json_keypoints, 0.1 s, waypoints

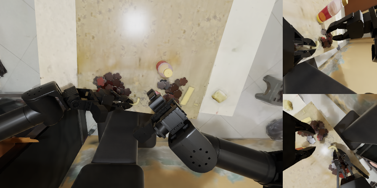R 247 -170 91, -5 4 -100, 71 70 -1, 51. L 209 -53 66, -29 -80 -53, -94 34 -1, 9. Camera 460 -101 695, -31 -1 -95, 2 -100 0
{"right": {"points": [253.6, -175.1, 210.8, 221.8, -195.4, 91.4, 272.6, -145.0, 90.7]}, "left": {"points": [243.7, 42.5, 130.3, 195.8, -48.1, 66.1, 223.1, -58.1, 66.4]}}

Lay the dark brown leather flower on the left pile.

{"right": {"points": [253.3, -188.2, 216.7, 222.0, -210.2, 97.2, 272.1, -156.6, 96.7]}, "left": {"points": [230.0, 34.8, 118.3, 185.1, -57.1, 54.3, 206.8, -64.8, 54.4]}}
